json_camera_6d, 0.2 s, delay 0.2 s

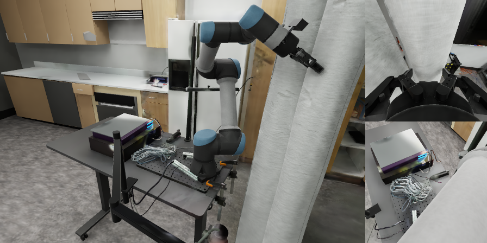R 453 -185 718, 82 57 9, -18 41 -90, 85. Camera 746, 0 -91 -41
{"arm": {"position": [0.453, -0.185, 0.718], "rotation": [0.549, -0.715, -0.434, -0.180, 0.406, -0.896], "gripper": 0.085}}

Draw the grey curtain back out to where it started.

{"arm": {"position": [0.441, -0.172, 0.686], "rotation": [0.548, -0.715, -0.433, -0.180, 0.405, -0.896], "gripper": 0.085}}
